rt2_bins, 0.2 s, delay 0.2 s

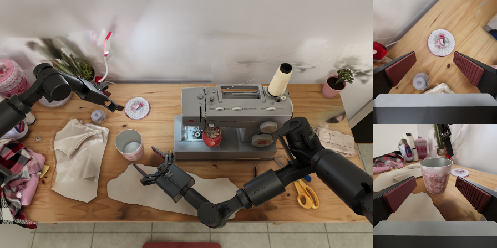R 394 132 88, 65 71 -28, 74 -68 0, 84. L 624 262 101, 30 -32 -90, -73 -69 1, 81. Camera 24 -28 1050, 47 0 -88, 1 -100 0

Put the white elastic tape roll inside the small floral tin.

0 126 126 132 130 126 128 1 127 132 131 126 126 123 11
